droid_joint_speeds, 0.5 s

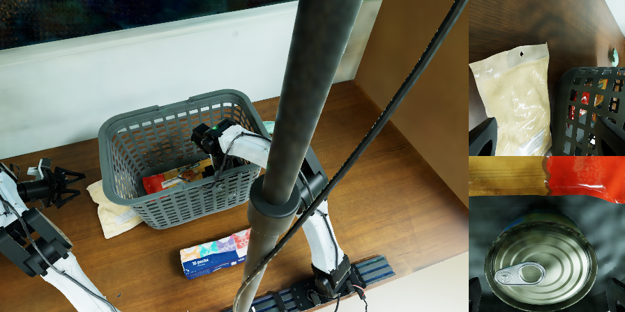R joints 28 122 100 -70 1 26, 360 -72 74, -1 -3 -100, 3 -100 3, 92. L joints 29 152 144 -90 55 17, 486 364 105, 33 -76 -57, 12 -56 82, 70. Camera -110 53 886, 57 -18 -80, -31 -95 0

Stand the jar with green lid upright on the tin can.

[0.04, -0.09, 0.75, -0.49, 0.10, 0.05, 0.11, 0.00, 0.00, 0.00, 0.00, 0.00, 0.00, 0.33]
